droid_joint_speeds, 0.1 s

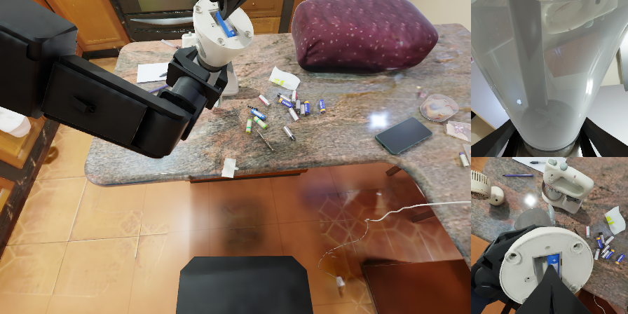R joints -99 13 91 -97 -100 -52 65, 595 45 340, 33 22 -92, 52 -85 -2, 0. L joints 85 -25 -129 114 -76 -77 -48, 609 77 246, 93 -37 6, 32 85 43, 58. Torso joints 16. Base. Camera 217 26 520, 49 1 -87, -1 -100 -1

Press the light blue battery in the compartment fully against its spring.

[0.00, 0.00, 0.00, 0.00, 0.00, 0.00, 0.00, 1.00, 0.00, 0.00, 0.00, 0.00, 0.00, 0.00, 0.00, 0.82, 0.000, 0.000, 0.000, 0.00]
